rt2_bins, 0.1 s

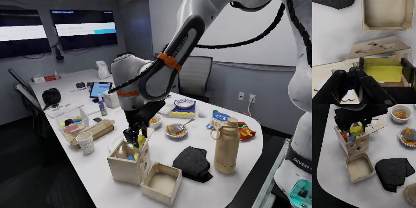R 484 252 202, -1 -5 -100, -32 95 -5, 59. Camera 32 516 603, 71 -57 -42, -66 -75 -10

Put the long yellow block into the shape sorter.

0 131 129 128 129 128 127 199
